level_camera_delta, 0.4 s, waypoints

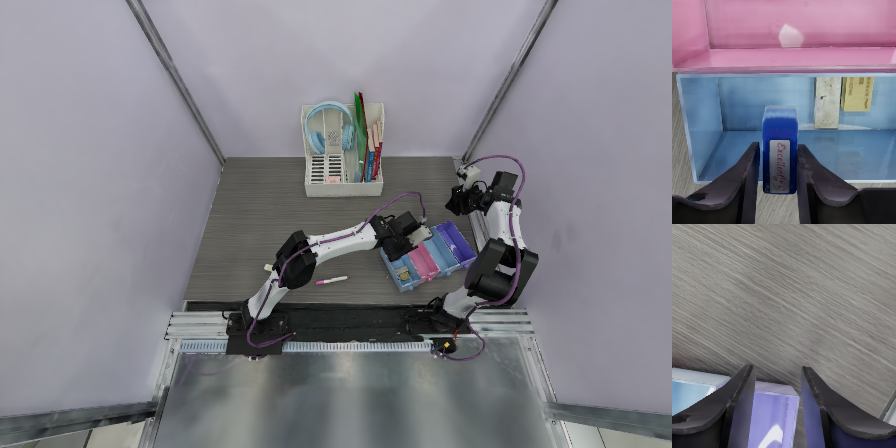R 389 798 545, -40 61 68, 87 1 49, 29. L 187 874 384, 47 87 16, 35 -1 -94, 20. Camera 966, -3 86 50, 100 3 0

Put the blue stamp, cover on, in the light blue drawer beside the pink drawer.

R500500500500500500499 L506519508502499496480
